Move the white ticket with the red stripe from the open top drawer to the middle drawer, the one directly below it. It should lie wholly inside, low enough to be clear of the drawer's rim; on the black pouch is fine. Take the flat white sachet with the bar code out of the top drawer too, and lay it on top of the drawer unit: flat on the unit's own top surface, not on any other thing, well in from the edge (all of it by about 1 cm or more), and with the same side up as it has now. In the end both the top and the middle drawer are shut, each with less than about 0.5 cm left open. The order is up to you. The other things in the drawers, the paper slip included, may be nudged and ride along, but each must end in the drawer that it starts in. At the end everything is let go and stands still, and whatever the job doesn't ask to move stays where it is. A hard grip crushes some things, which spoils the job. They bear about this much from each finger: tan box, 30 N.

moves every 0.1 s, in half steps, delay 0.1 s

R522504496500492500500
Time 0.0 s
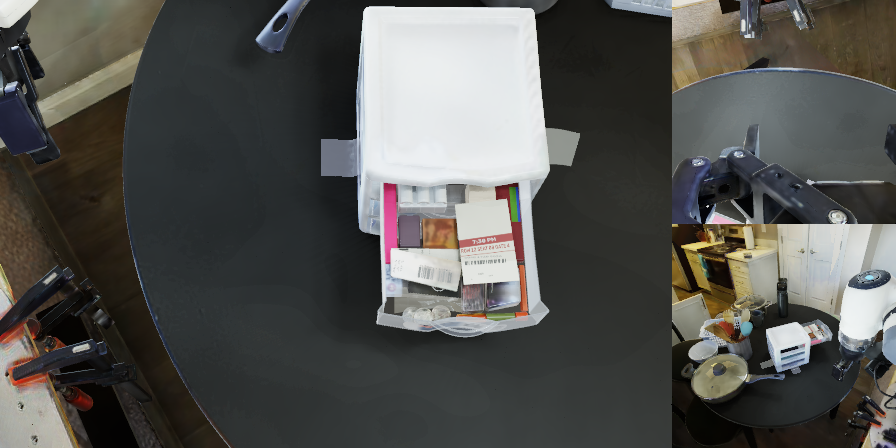C570 R434669330508598482469519593090e354569253

R543508490500484500500
R572512486500474500500
R593518480499468503500
R601520479499464503500
R603522479500462504500
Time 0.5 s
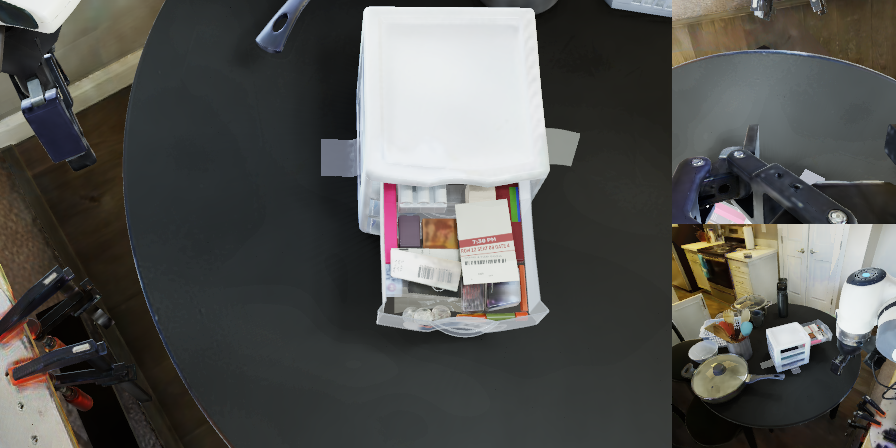C570 R442670328510598483459519589090e357567255

R604522481499462503500
R604520482499460503500
R578512490499470503500
R578510492499470503500
R587510493499468503500
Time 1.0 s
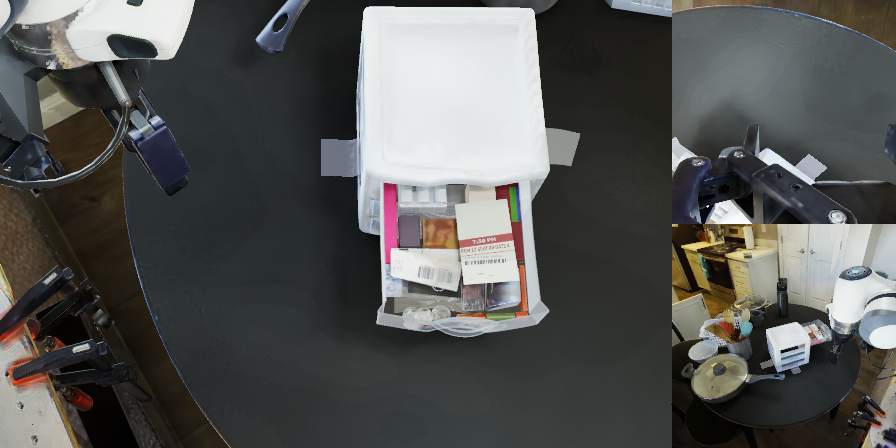C570 R458674323512598486441518579090e366563260

R600512488498464501500
R580510491498472501500
R584512490498472501477
R588512491498468501477
R602512488498464501479
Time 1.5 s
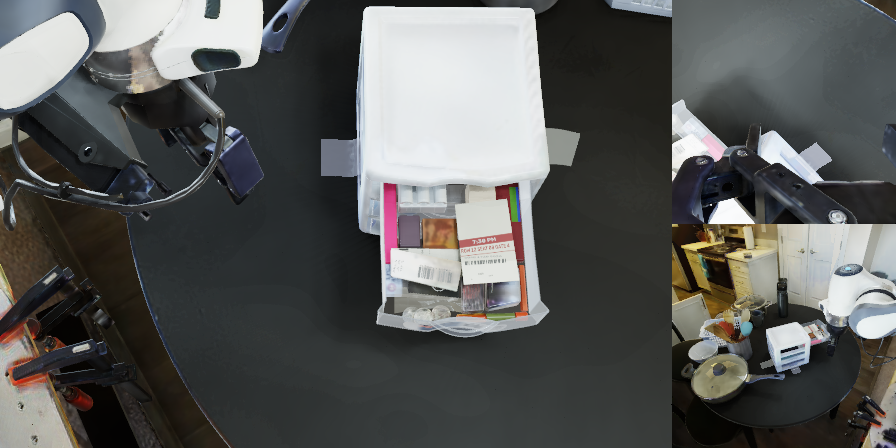C570 R471676321514598488428518567082e375561264

R581510489498472501490
R588512489499472503500
R592514489498468501500
R604514487498464501500
R583512488498472501500
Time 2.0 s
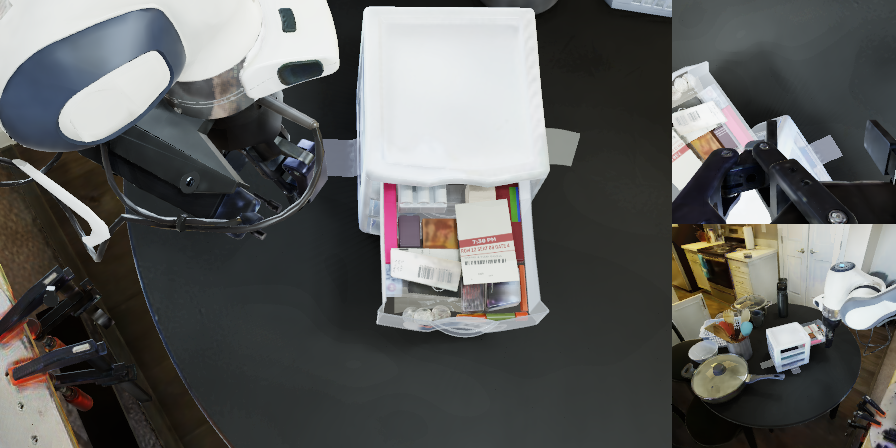C570 R484678319515598491417517553066e384560267

R588514489498472501500
R594514488498468501500
R606514486497464499500
R587510487497472499500
R589512486500472500500
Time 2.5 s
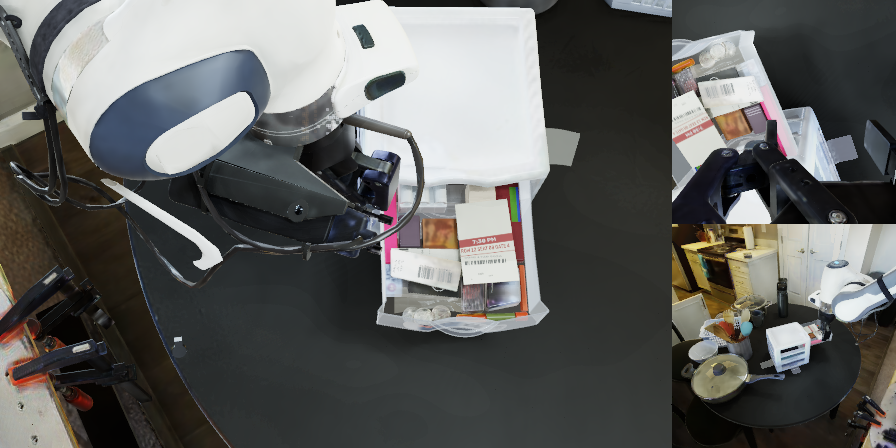C570 R498680316515599493408516537066e395560270

R593514487500468500500
R606514486500464500500
R585512492500474500500
R587514493503472501500
R584514496503472501500
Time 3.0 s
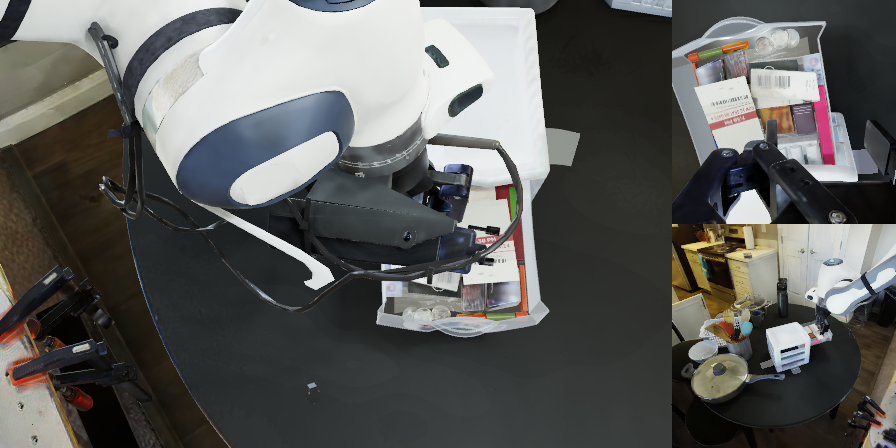C570 R512683312516599494403517519066e406562274

R586512496503472501500
R575510495503478501500
R568508498504480500500
R560506501504482500500
R554504501504484500500
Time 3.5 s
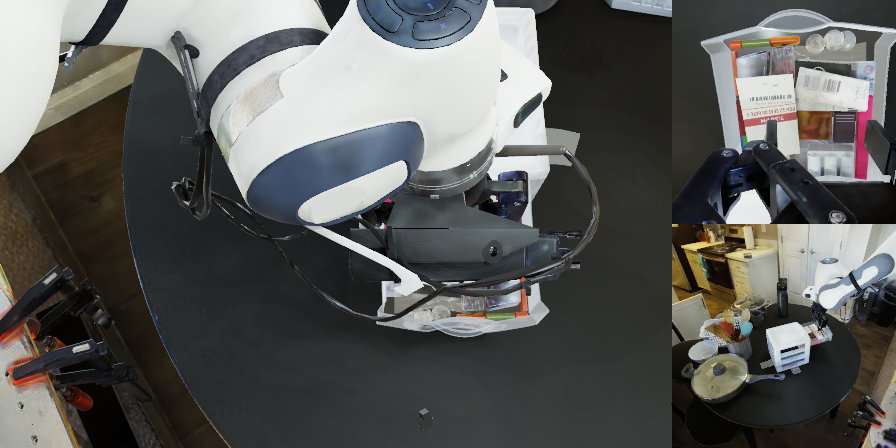C570 R523685310515599496401516505066e414565276

R549504501504486499500
R543502501504488499500
R535502502504490499500
R532500501504492499500
R532500501504492499500
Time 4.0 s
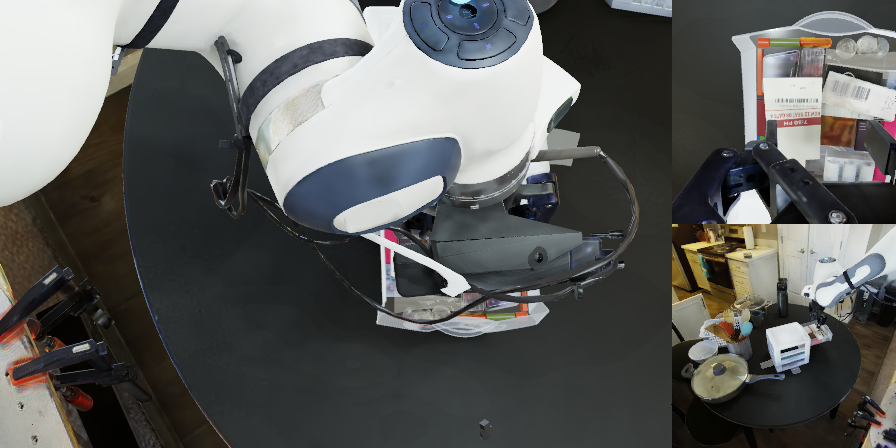C570 R529686309515599497401515498066e419567277

R534500500504492500500
R530500501504494500500
R525500504
R517498504
R513498506
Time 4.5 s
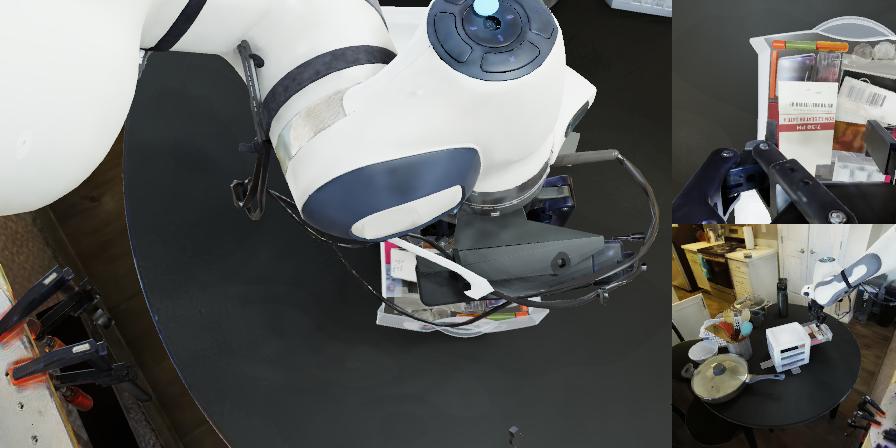C570 R532687308516599498401515495066e421568277

R510496505
R510496503
R507498502
hold
hold
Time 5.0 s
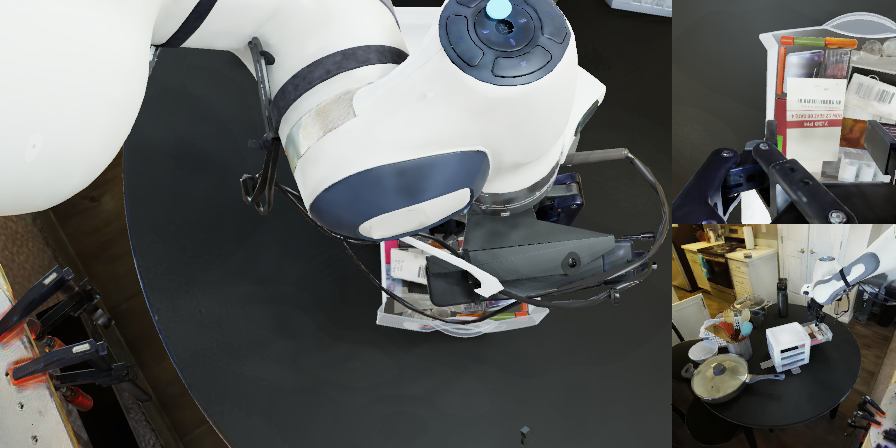C570 R533686309516599500401516494066e422568278

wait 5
R498512518
R496524536
R498524535
R500532540
R505532537
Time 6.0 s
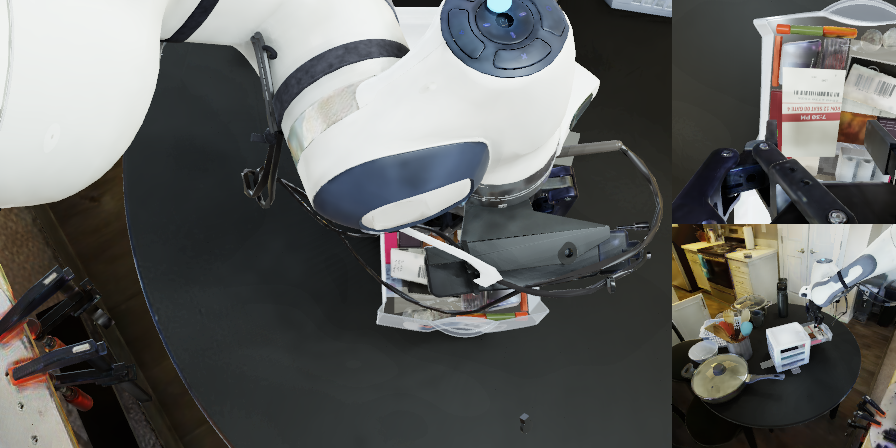C570 R532689312514599500401514493066e424569279

R509532535
R512532527
R511530519500504496500
R514528514500504496500
R512524510500504496500
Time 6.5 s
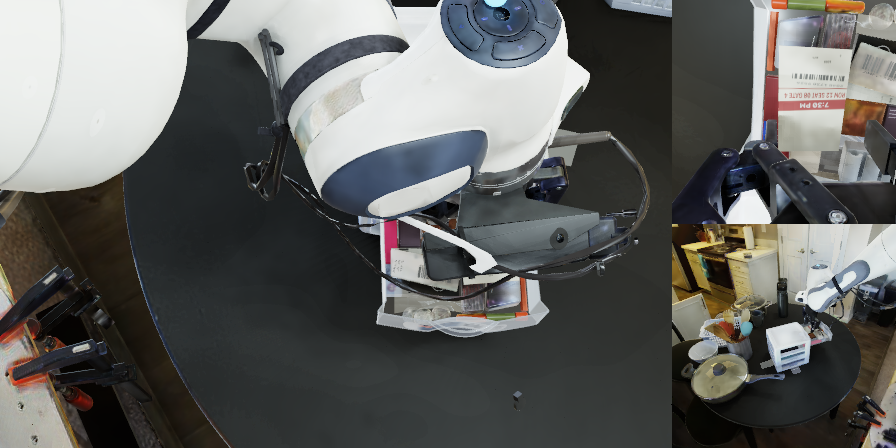C570 R532694316513599500401513493066e427571281

R512518510500504496500
R511518511500504494500
R510518509502504493500
R510516509502504493500
R507512508
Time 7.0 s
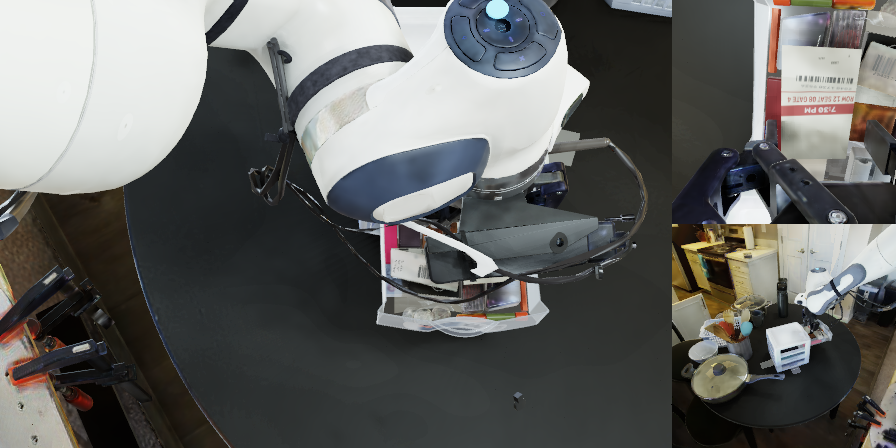C570 R533697317513599500401513493066e429572282

R505508507
R505504507
R505502507
R502502506
hold
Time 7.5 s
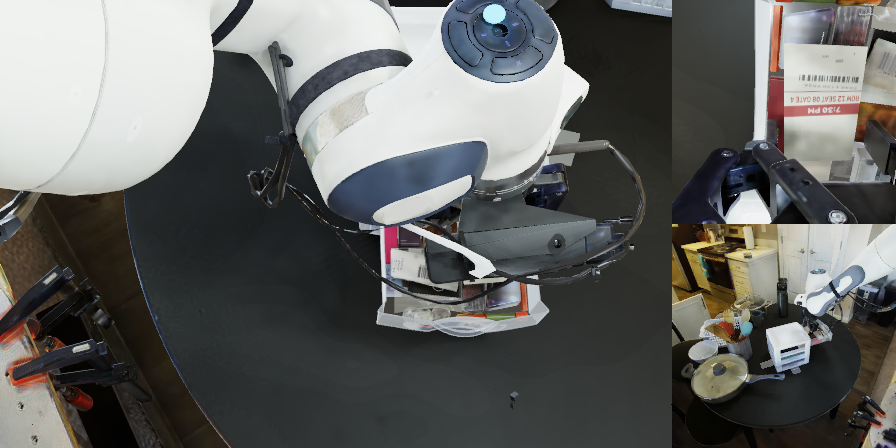C570 R534698317514599501401514494066e430573282

hold
hold
R500498496
R500498496
R500498496
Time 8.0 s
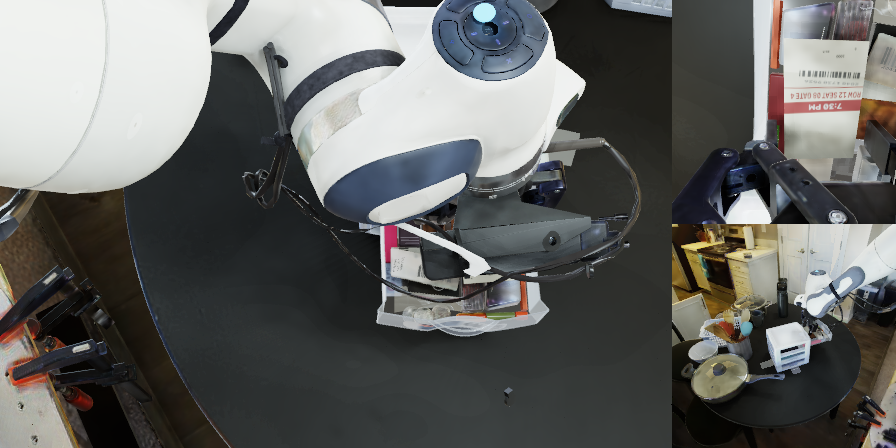C570 R534699318515599501401515495066e430573282

R500498496
R500498496
R500498496
R500498496498500501474
R500498496498500501474
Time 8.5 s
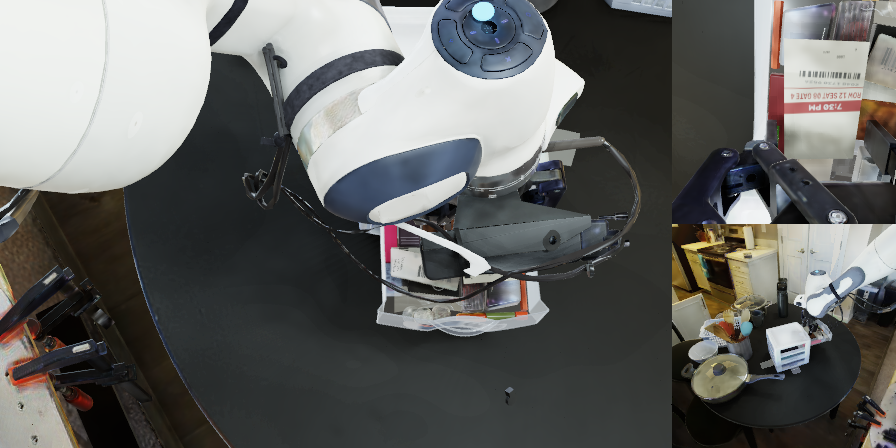C570 R534699318516599501401516494065e430573282

R500498496499500503477
R499498498501500502487
R498498501501500502490
R498498501501500502490
R498498501501500502490
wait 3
R496500501
R496480501500500506490
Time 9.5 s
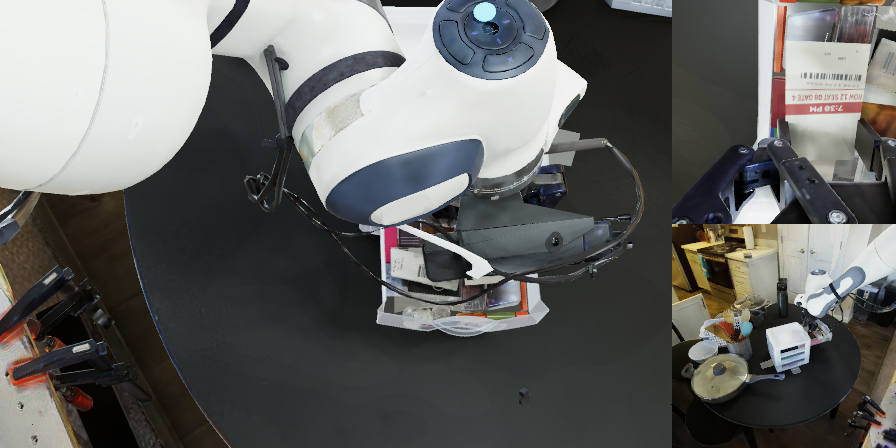C570 R535699317516599500401516495051e430573282

R496460501500502511490
R499434503501506525490
R498416505501510538490
R501434508503508531490
R507462512505504519490
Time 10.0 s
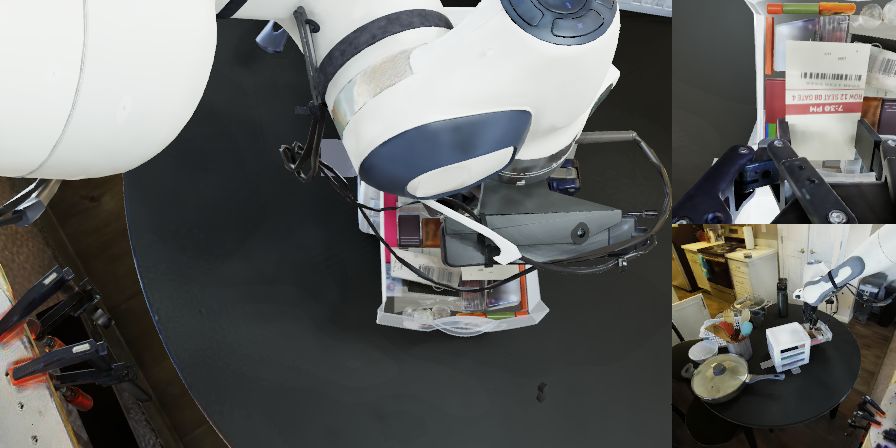C570 R533690316503600498400503499051e429573281

R507494512505500509490
R504514511504498505490
R504518511
R506516511
R505510509
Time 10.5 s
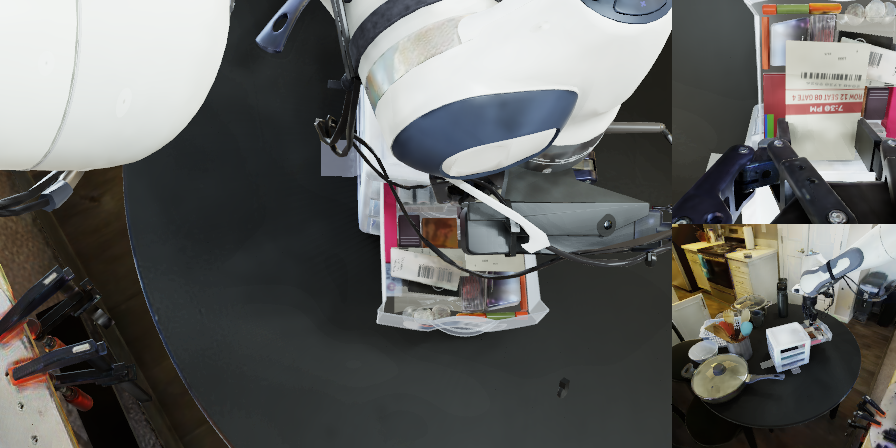C570 R533686317497600499400497500051e430573281

R506504504
R503500503
hold
hold
hold
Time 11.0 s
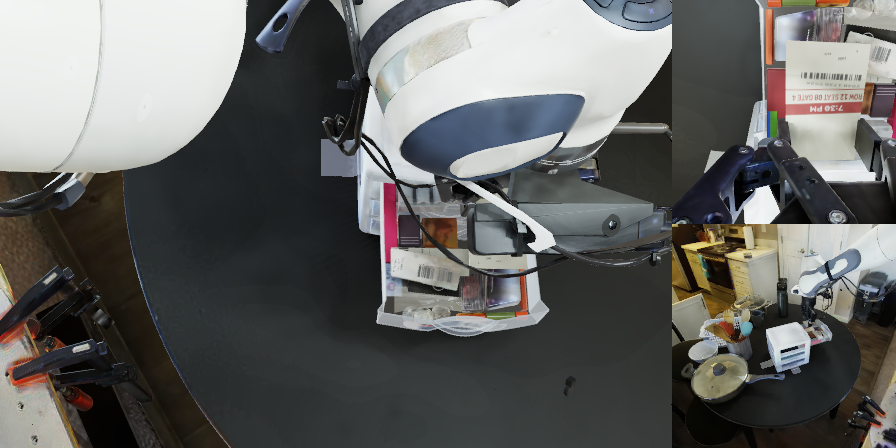C570 R534687318497600500400497499051e432574281

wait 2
R500498523
R502498546501502497490
R504500545
R506502551
R508504550
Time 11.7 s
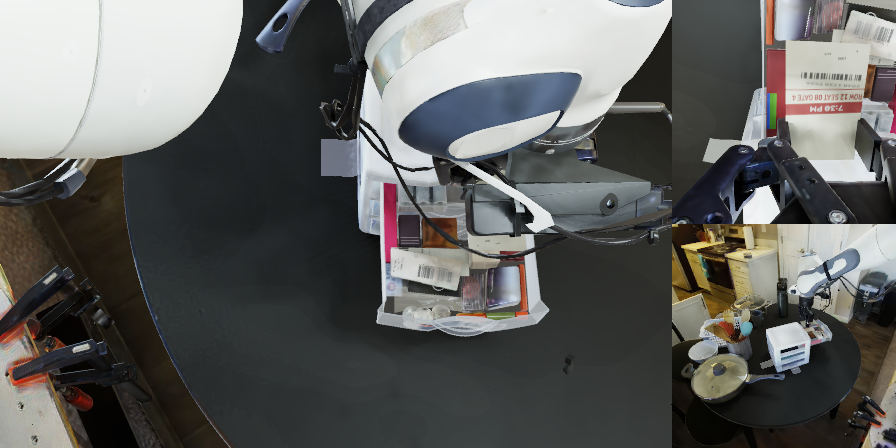C570 R534686322497600501400497498051e432574282

R510504550
R509504541
R509508535
R508510527
R507512523499504498490
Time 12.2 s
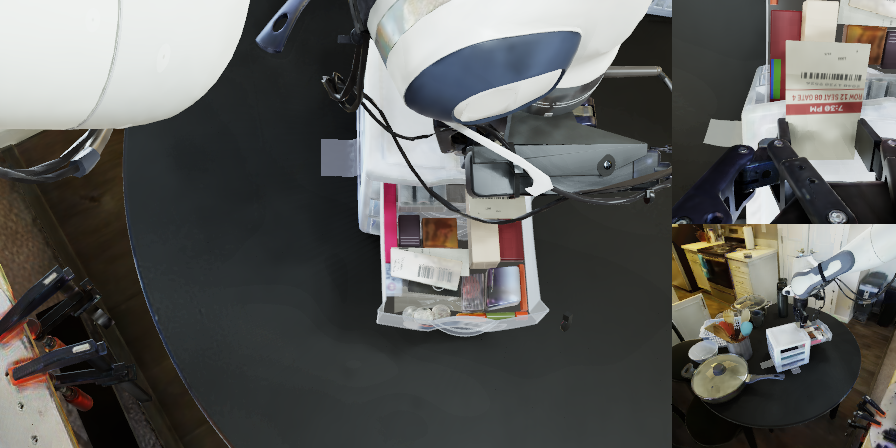C570 R535686330498600502400498498051e433576285

R506512521
R504514518
R506516517499506498490
R508520516499506498490
R509516514499506496490
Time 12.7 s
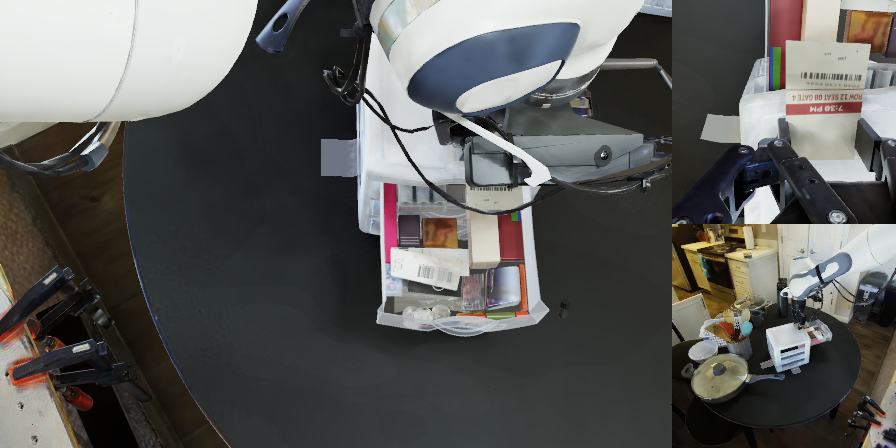C570 R535688333497600502400497498051e435577286

R509512512499504496490
R508508510499504496490
R509506507499504496490
R509504507499504496490
R509504507499504496490
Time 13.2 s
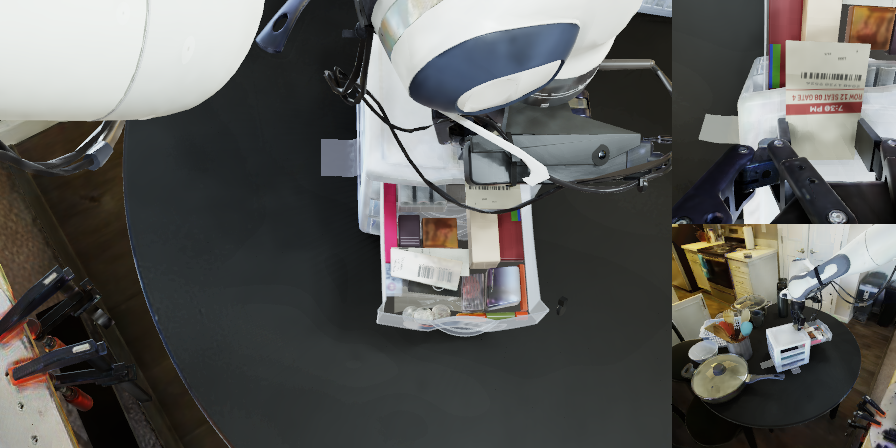C570 R535689333497600502400497498051e435578286

R507504506
R505504502
R506502498
R504502494
R504502492
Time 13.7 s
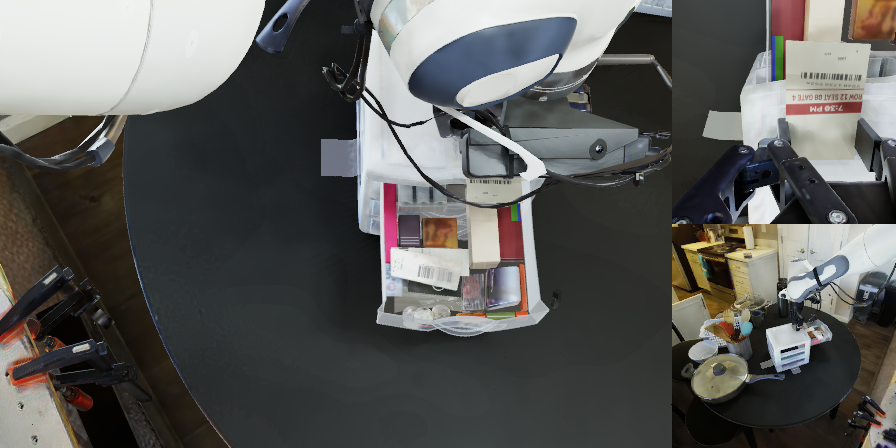C570 R535690335498600502400498500051e436578287

R502502493
R500502496
R500502496
hold
hold
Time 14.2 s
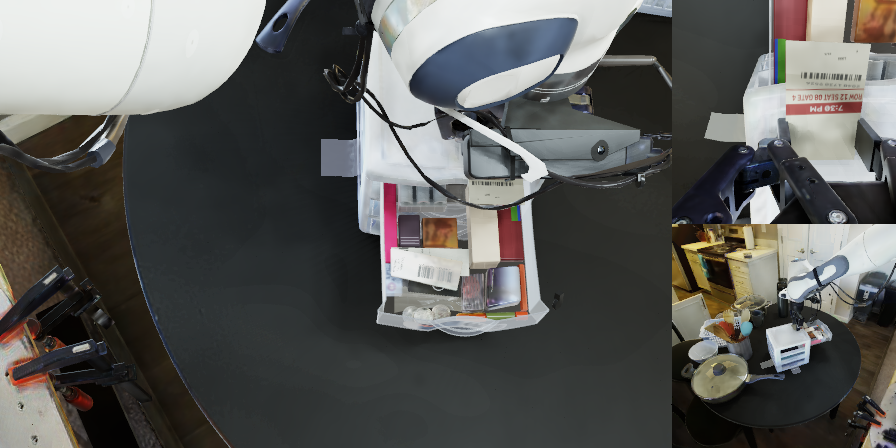C570 R536690334498600502400498500051e436578287

hold
R499500498500500500518
R497500499500500500518
R497484499500500500517
R497468499500500500508
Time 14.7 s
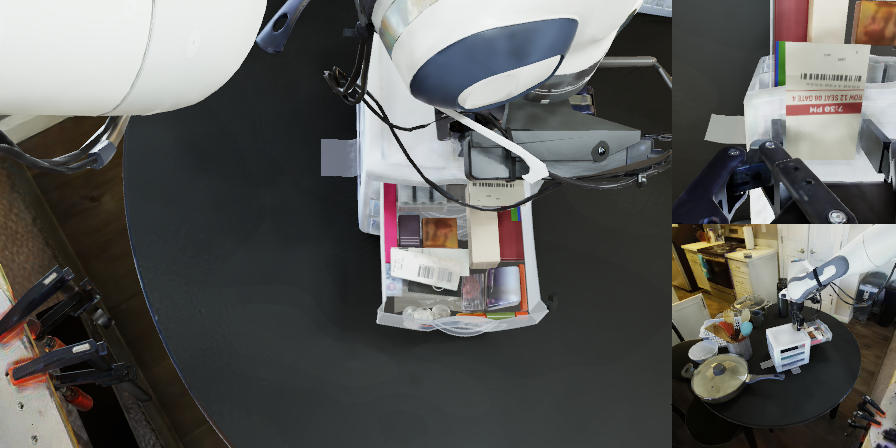C570 R535690334498600501400498500064e436578287

R500458494501510497500
R495454487500518500500
R483460478500532500500
R475466473501544502500
R467474468499552503500
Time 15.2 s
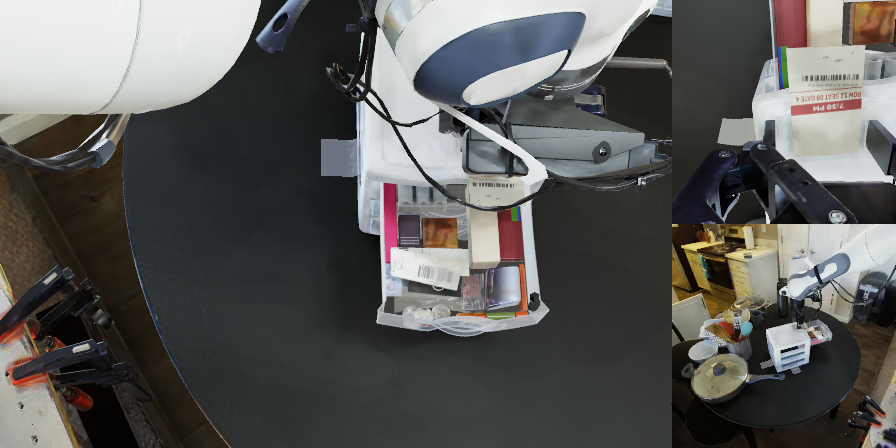C570 R537687333500600501401500510068e435577286

R457480465500554504500
R455482466501556504500
R453482466501556502500
R453482466503558501476
R454482468504558500476
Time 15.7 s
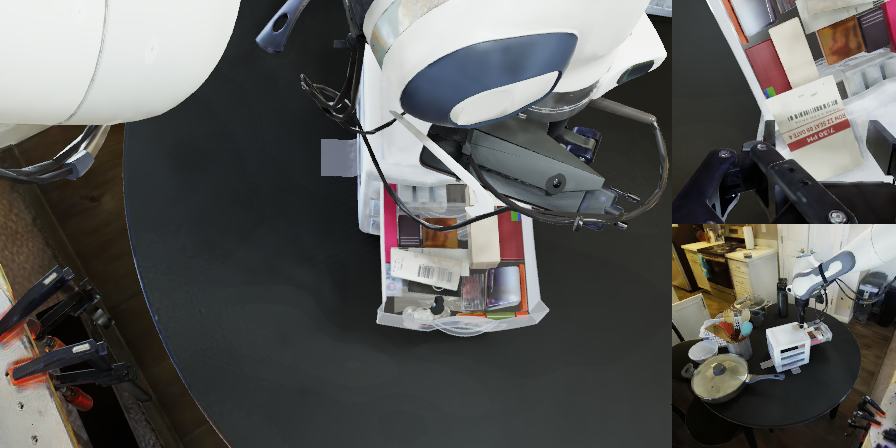C570 R535686326499600499410500543067e432575285

R455484470504558500479
R457484469504558500489
R455484472504558500500
R455486472506558500500
R456486474506558500500
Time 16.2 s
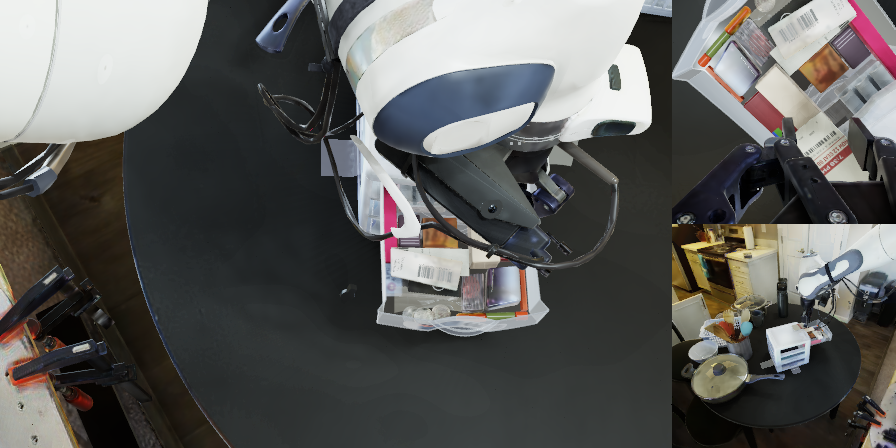C570 R531686320499600498431501572044e428572283

R456486474506558500500
R456486474506558500500
R456486474506558500500
R457490476506558500500
R457492477506558500500
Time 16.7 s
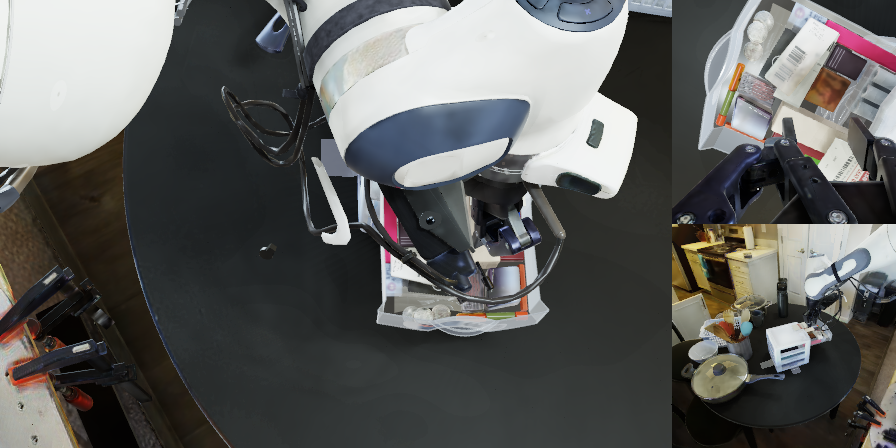C570 R528685313500600498461502592044e424570281

R458498479506560500500
R458502479506558500500
R464498488506542500500
R467500491504536500500
R470500494504534500500
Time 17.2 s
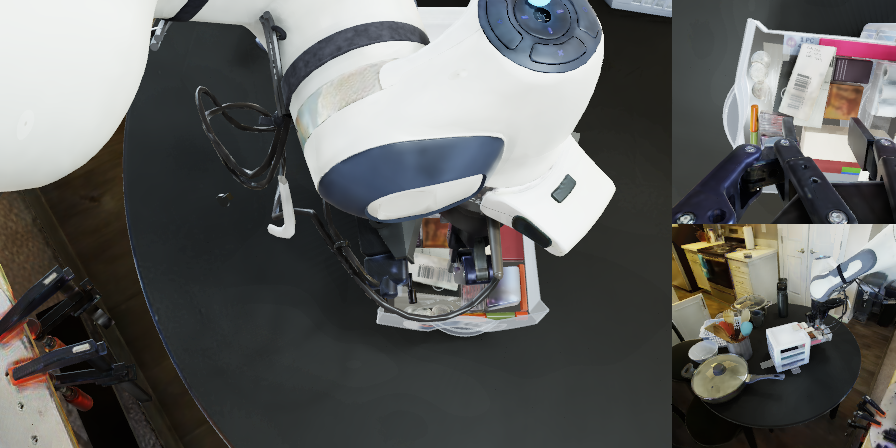C570 R525687308500600498493502600044e422568279

R470500494504534500500
R473500495504528500500
R472500493506526500500
R474500493506528500500
R472500493506528500500
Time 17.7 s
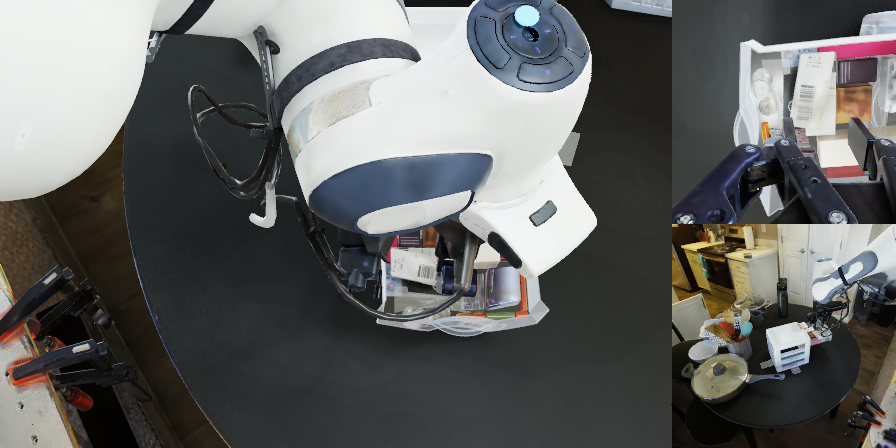C570 R524689306500600498512502599044e421568279

R473496497504522500500
R475492503504514500500
R477490507504506500500
R479488506506504500500
R478488504
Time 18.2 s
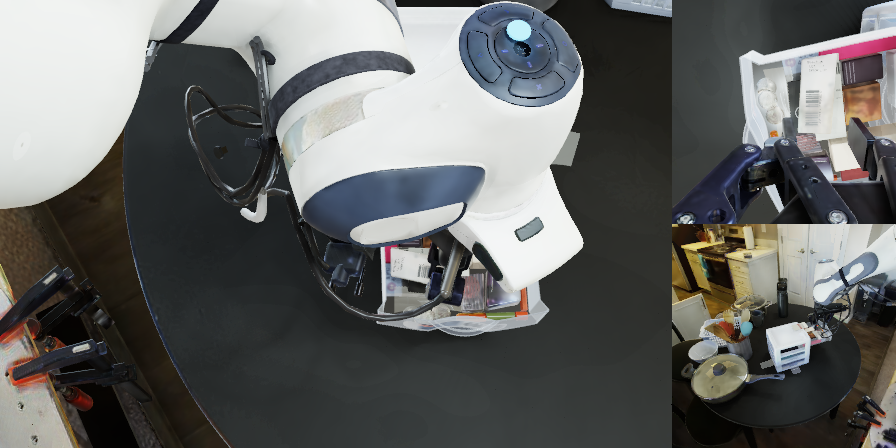C570 R523691305500600497522502598044e421568279

R478488504
R481490505
R485492506
R491496505
hold
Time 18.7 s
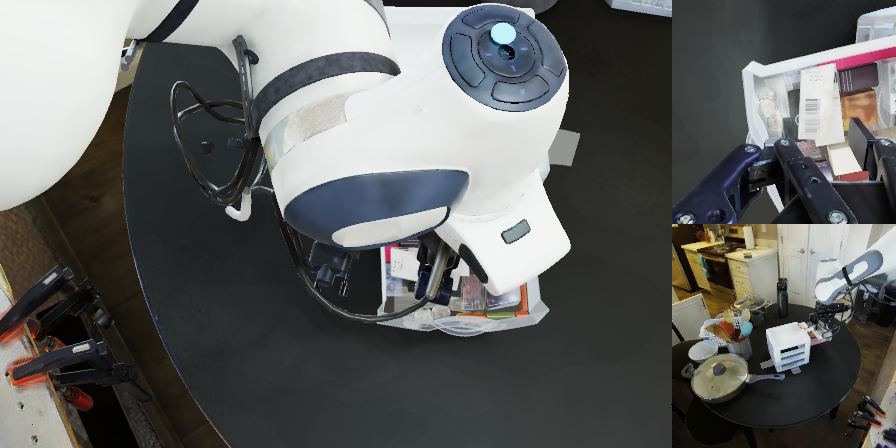C570 R520689305500600500523500597044e419567278

hold
R504504500
R504504500
R506502500
R506502500
R506502500
R506502500
R506502500
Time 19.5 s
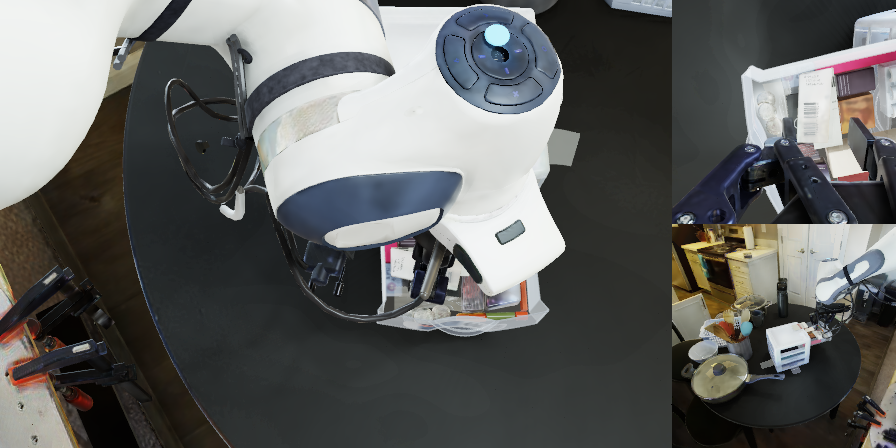C570 R520689306500600500523500597044e418566277

R506502500
R506520500
R506534500
R506540500498498501500
R504540500
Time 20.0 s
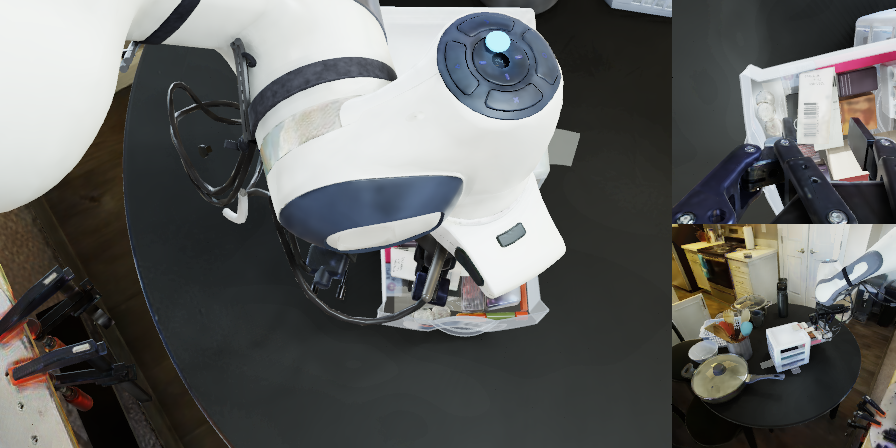C570 R520691306500600500523500597044e419567278

R503534501
R503528501
R501522502
R499518503
R499518503
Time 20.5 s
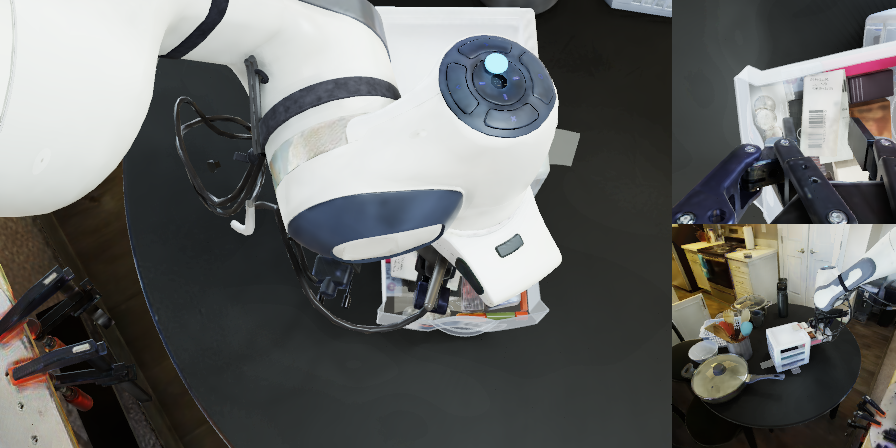C570 R521697305500600499522501598044e423569280

R499518503
R497516503
R497512503
R497508503
R497504503
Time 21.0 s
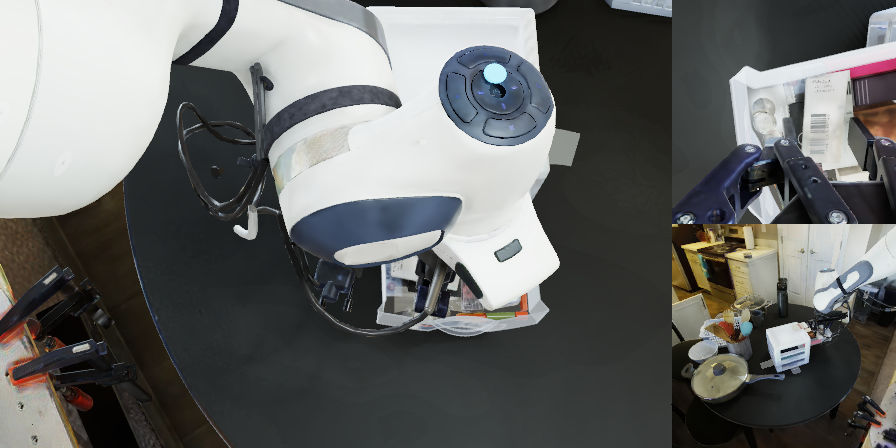C570 R521700305500600499522501598044e424570281

R495502504
R495502504
R495502504
R495502504
R494502502
R496502501
R496502500
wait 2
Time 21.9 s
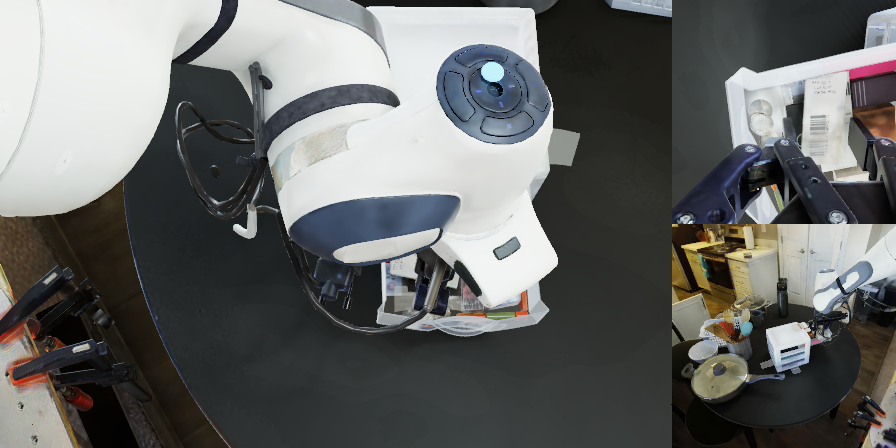C570 R521700306500600499522500598044e424570281

hold
R497500499501500502474
R497500499500500500474
R497500497500500500477
R494502496499500503487
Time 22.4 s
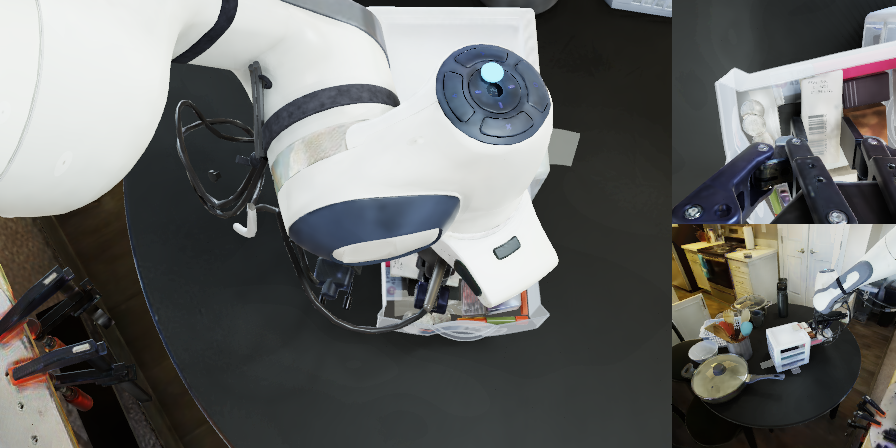C570 R521700306501600500522500598030e424570280

R494502496499500503489
R494502496499500503489
R494502496499500503489
R494502496
R494502496
R495502498
R495502498
R495480498
R495458498
R497426499
R507396502
